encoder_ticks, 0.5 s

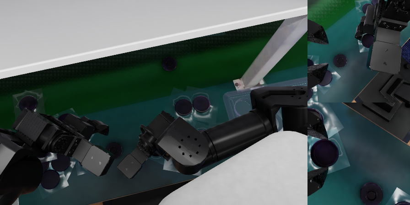R joints -51 -17 98 -111 39 64 82, 270 32 35, -1 2 -100, 83 56 1, 61. L joints -9 64 -24 -136 -23 8 -85, 302 182 179, 0 -26 -97, -70 69 -19, 40. Camera 158 66 888, 29 -7 -95, -23 -97 0
1468,1858,3159,784,2488,2771,2982,61,1949,2772,1779,498,1789,2133,1078,40

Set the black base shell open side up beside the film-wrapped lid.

1488,1863,3168,823,2484,2745,2949,49,1947,2775,1776,497,1792,2135,1079,39
